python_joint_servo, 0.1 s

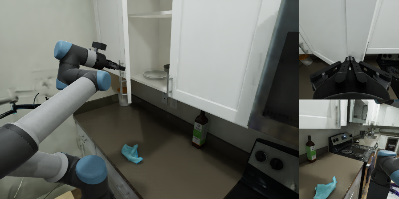R joints -150 -131 121 -143 -119 14, 289 183 629, 92 -3 -39, -4 -100 0, 1. Camera -178 -551 828, 61 68 -40, 74 -67 0
arm.servo_j([-2.618, -2.293, 2.116, -2.501, -2.081, 0.243])
arm.gripper.move(0.001)

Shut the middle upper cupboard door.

arm.servo_j([-3.045, -2.268, 2.118, -2.607, -1.720, 0.060])
